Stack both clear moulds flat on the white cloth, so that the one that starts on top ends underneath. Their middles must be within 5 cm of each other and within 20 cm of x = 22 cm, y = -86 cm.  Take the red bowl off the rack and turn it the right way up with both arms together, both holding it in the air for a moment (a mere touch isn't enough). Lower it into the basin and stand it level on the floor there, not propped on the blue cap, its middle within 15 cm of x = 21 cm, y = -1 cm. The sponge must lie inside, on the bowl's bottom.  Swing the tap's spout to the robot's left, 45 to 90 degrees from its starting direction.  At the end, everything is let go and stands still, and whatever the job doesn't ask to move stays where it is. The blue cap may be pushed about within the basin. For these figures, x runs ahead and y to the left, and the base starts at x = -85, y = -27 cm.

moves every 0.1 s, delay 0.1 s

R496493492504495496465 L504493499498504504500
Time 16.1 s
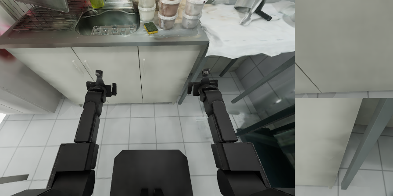C560 R573629348508554584599484501099e581606230 L439631348490553584599515502099e434606230

R493486484508491493465 L509486499496509507500
R489477469512485486479 L513470499496516513500
R488470460516481482500 L515462498495520517500
R484464458518478482500 L517454500496522519500
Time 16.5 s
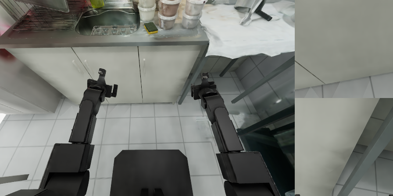C560 R568621339498537593594468515064e588603220 L443626344497563578594528481099e427604232

R482463459518478482500 L519452501496522518500
R481462459518479482500 L520453500496523517500
R480464458518479482500 L520456499495523517500
R480465458518478482500 L518457499495522518500
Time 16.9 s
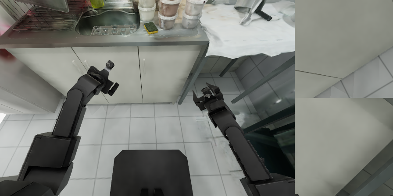C560 R562609325480517596578443527064e600597207 L449613343503571570577543453099e416598240

R481465458517478482500 L519457499495522517500
R481465458517478482500 L520457499495522517500
R479465457518478483500 L518459499495521517500
R479466457518479483500 L518460499494521517500
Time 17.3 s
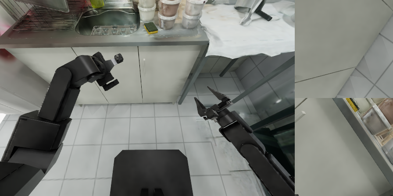C560 R555596309453501588551419529064e614585199 L456599340505580559547551427099e407587255

R480467457517479483500 L518461498494521518500e467432556
R481469462515480485500 L515465501495519516500e458409557
R484471466514482486500 L502471499496518520500
R489479476510488490500 L504481499497512513500
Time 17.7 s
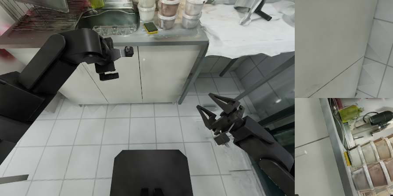C560 R547584294430496571524405518064e624574197 L463585339503587549513549414099e398564275

R493486484506493494500 L506490499498508507500e496462519
R497493493503497497500 L503499497498504503500
R499496497 L497499501
R500498498 L497499501
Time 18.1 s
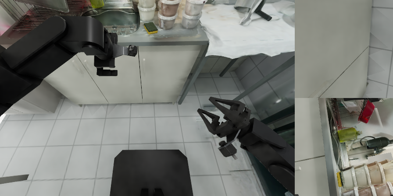C560 R545580288424496565516402513064e628569197 L465581338501589546500546411099e395549283

R500498498 L499498502
R500498499 L499498502
R500498499 L499498502
hold
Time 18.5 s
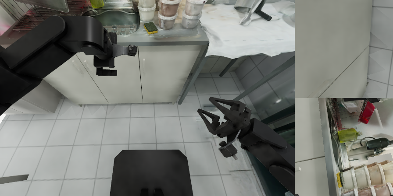C560 R545579288423496564516402513064e628569197 L465581338501588547500547412099e395549283

hold
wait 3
B505502501
B509504501
B514506501
